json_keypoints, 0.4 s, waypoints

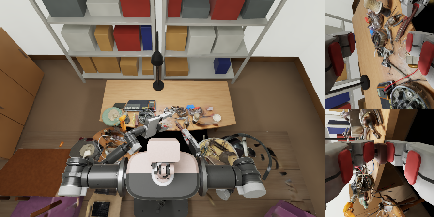R 451 -200 13, 86 35 -37, -35 -12 -93, 18. L 465 -53 212, 50 -63 -60, -59 26 -76, 106. Camera -88 9 1494, 46 -1 -89, 0 -100 1
{"right": {"points": [347.8, -241.6, 57.3, 457.9, -197.9, 30.3, 444.6, -202.5, -4.8]}, "left": {"points": [406.0, 22.7, 283.2, 428.1, -37.0, 163.6, 502.8, -69.1, 259.5]}}

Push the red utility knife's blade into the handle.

{"right": {"points": [348.4, -242.9, 52.5, 458.0, -198.0, 25.2, 444.7, -202.8, -9.9]}, "left": {"points": [408.2, 22.5, 285.4, 430.7, -37.9, 166.2, 505.5, -68.8, 262.3]}}
